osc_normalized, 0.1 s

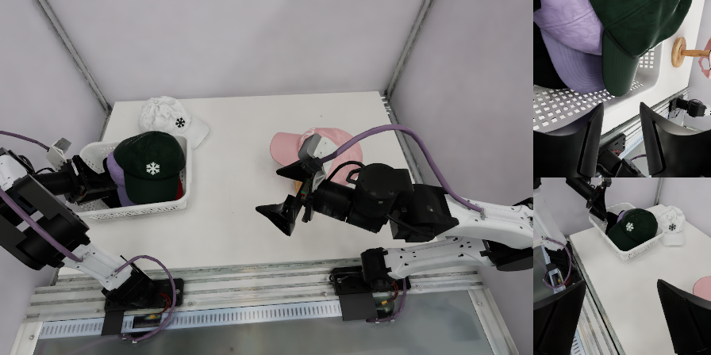R 94 -38 368, 49 87 -9, 87 -49 0, 87. L 247 393 166, 54 -59 -60, 5 -69 72, 41. Camera -190 -9 841, 55 -3 -84, -7 -100 0

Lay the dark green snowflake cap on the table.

[0.000, 0.000, 0.000, 0.000, 0.000, 0.000, -1.00, 0.003, -0.005, -0.017, 0.000, 0.000, 0.000, 0.06]
